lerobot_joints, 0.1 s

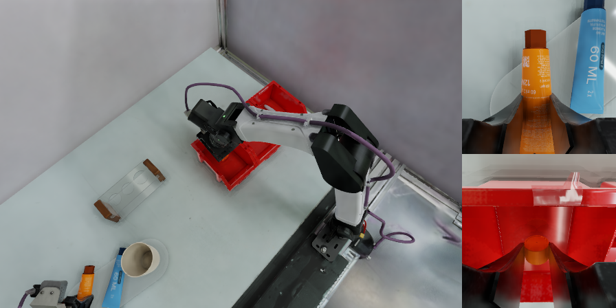R joints 12 114 83 -40 5 14, 405 -222 42, 34 -2 -94, -4 -100 1, 28. L joints 14 101 55 -17 41 51, 376 307 39, 50 -56 -66, -74 -67 1, 28. Camera 153 -18 764, 29 -28 -91, -72 -70 -1
{"right_j1.pos": 12.2, "right_j2.pos": 113.7, "right_j3.pos": 82.6, "right_j4.pos": -40.0, "right_j5.pos": 5.3, "right_j6.pos": 14.3, "right_grip.pos": 32, "left_j1.pos": 13.6, "left_j2.pos": 101.4, "left_j3.pos": 55.2, "left_j4.pos": -17.0, "left_j5.pos": 41.2, "left_j6.pos": 51.2, "left_grip.pos": 32}

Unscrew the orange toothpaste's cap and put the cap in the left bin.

{"right_j1.pos": 12.2, "right_j2.pos": 115.6, "right_j3.pos": 82.6, "right_j4.pos": -38.6, "right_j5.pos": 4.9, "right_j6.pos": 15.4, "right_grip.pos": 47, "left_j1.pos": 13.6, "left_j2.pos": 102.6, "left_j3.pos": 52.9, "left_j4.pos": -15.3, "left_j5.pos": 41.1, "left_j6.pos": 51.8, "left_grip.pos": 53}
